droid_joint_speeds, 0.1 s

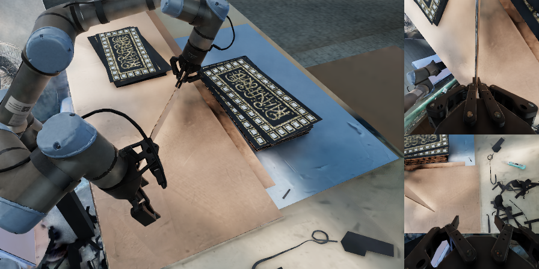R joints -65 -58 -121 -71 85 23, 384 -349 321, 35 6 -93, 1 -100 -6, 87. L joints -100 -132 -38 -126 92 -66, 610 111 274, -41 12 -90, 72 -57 -40, 6. Camera 355 -742 942, 26 64 -73, 93 -38 0

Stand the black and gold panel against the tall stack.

[0.00, 0.00, 0.00, 0.00, 0.00, 0.00, 0.00, 0.28, -0.14, 0.20, 0.44, -0.43, -0.67, 1.00]
